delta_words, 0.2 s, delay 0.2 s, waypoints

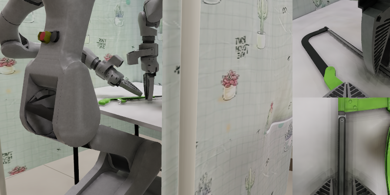R 9 263 1247, 0 100 0, -33 0 94, 26. L -34 263 1321, 82 52 -24, -28 1 -96, 0. Camera 288, 0 21 98, 100 1 0

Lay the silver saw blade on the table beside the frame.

R down 3 near 3 tipaway 0 close 1 L left 2 down 2 tipaway 0
